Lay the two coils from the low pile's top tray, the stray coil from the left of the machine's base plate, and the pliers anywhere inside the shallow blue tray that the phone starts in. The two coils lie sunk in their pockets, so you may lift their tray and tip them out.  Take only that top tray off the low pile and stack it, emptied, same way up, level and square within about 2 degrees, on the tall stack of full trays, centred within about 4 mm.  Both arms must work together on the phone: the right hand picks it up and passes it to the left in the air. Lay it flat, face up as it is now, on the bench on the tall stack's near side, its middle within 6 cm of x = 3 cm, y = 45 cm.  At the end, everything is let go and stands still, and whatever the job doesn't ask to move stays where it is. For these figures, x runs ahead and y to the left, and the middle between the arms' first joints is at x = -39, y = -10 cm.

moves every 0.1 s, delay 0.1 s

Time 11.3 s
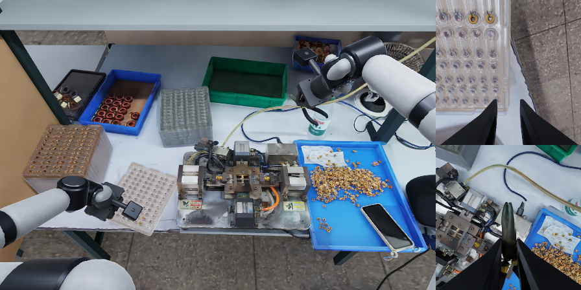C551 R555624394476587543588500548015e580563294 L417692341492600503465500406022e405586271

R498494501
R499498500
hold
hold
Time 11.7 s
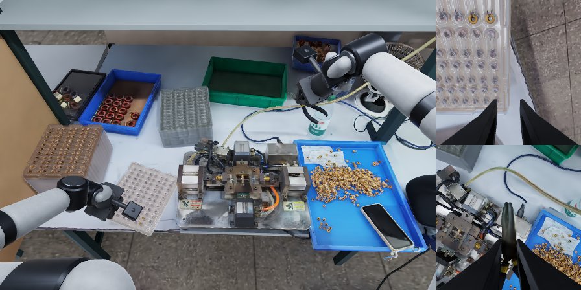C551 R554623394476587544588500548015e580562293 L417692341492600503465500406022e405586271

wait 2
L495504502500500500495
L491509503500500500495
L484516505
L481521507
L480523508
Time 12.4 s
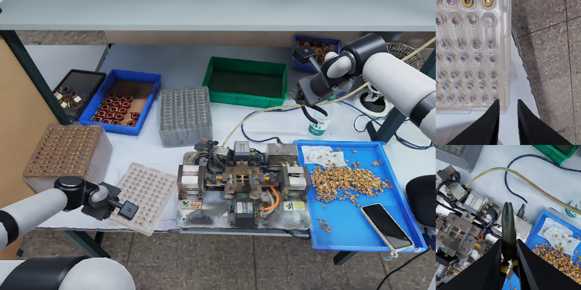C551 R554622394476587544588500548015e580562293 L412696343492600503465500406017e406589273

L482523507
L491520504
L497517502
L501513501
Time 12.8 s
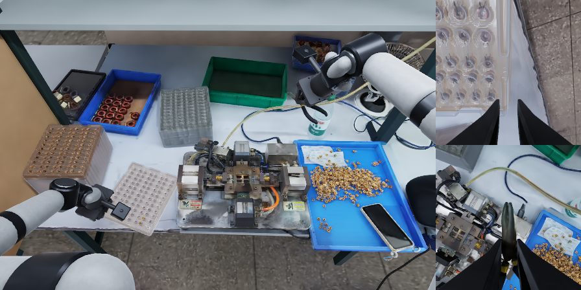C551 R554622394476587544588500548015e580562293 L405704346491600503466500406017e407596276

L501510501
L500506500
L500505500
L501505499
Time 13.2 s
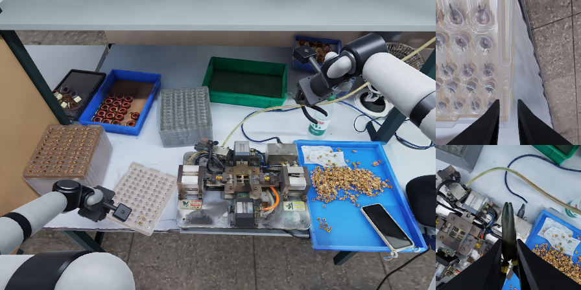C551 R554622394476587544588500548015e580562293 L405707346492600503465500406017e408598277

L501504498
L502504497500499500483
L501504497500499500483
L501503497499500500495
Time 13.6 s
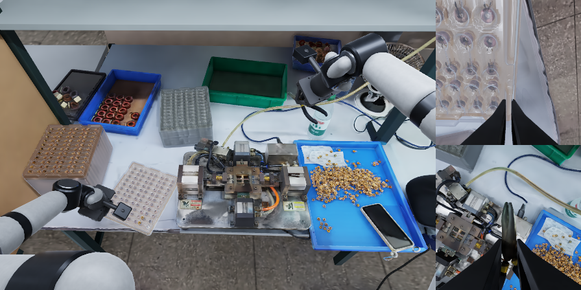C551 R554622394476587544588500548015e580562293 L405707348492600504466501406005e408598277

L501503497
L501502498
L501499498
L501495498
L500486497
L500478498
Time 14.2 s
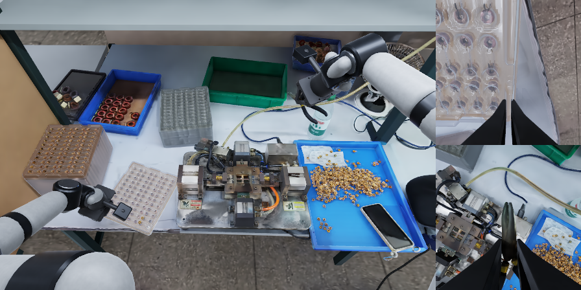C551 R554622394476587544588500548015e580562293 L405707347492600504465501406004e407598277

L496468498
L492459503
L492470504
L494485503
